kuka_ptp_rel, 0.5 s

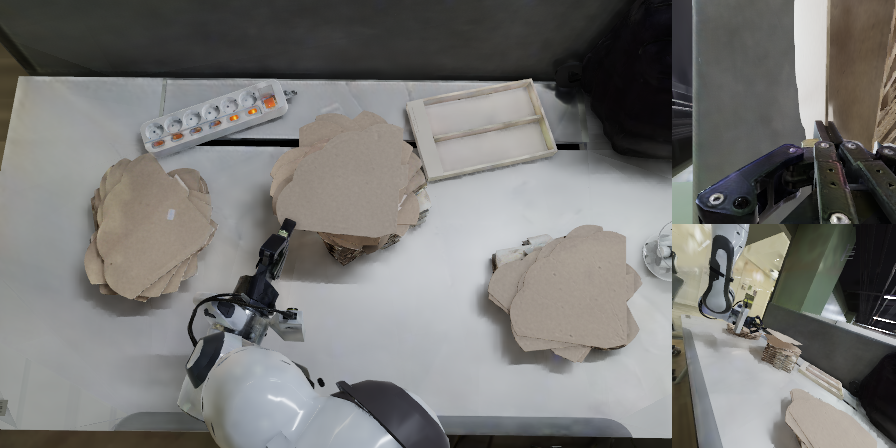R joints 38 35 7 -125 -111 99 69, 572 250 178, 92 -38 -9, -8 3 -100, 3. Camera 255 167 1193, 30 0 -95, 0 -100 0

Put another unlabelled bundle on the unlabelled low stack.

PTP_REL {A1 -1.79, A2 -5.33, A3 -0.38, A4 -11.79, A5 4.98, A6 -3.17, A7 6.25}
GRIP(0.2)
